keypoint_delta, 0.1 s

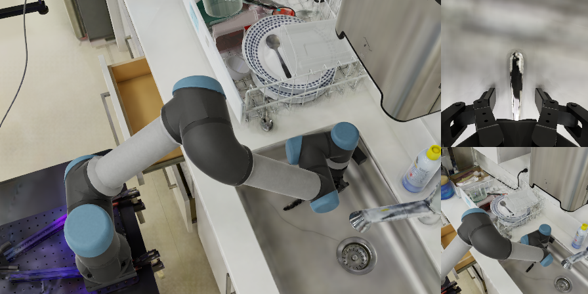R 337 1548 775, 0 100 1, 52 1 -85, 52. Camera 1419, 0 86 50, 100 0 0

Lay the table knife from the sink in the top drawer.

R501497500497500504502500496
